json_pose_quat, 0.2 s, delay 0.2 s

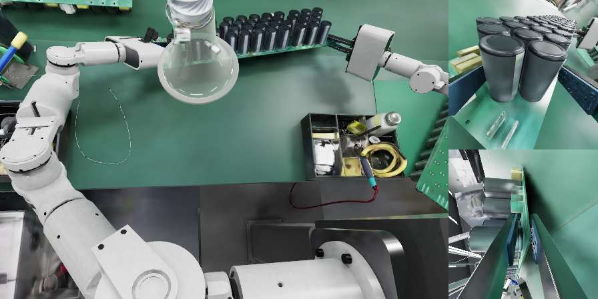R 665 -136 63, 65 62 -44, -43 -18 -88, 13. L 586 371 90, 42 -77 -48, -59 -63 50, 88. Camera 94 369 809, 25 -16 -96, -5 -99 15
{"right": {"position": [0.665, -0.136, 0.063], "rotation": [0.503, -0.749, 0.399, -0.164], "gripper": 0.013}, "left": {"position": [0.586, 0.371, 0.090], "rotation": [0.378, 0.837, -0.201, 0.341], "gripper": 0.088}}

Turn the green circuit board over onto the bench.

{"right": {"position": [0.665, -0.136, 0.064], "rotation": [0.502, -0.749, 0.400, -0.164], "gripper": 0.008}, "left": {"gripper": 0.078}}
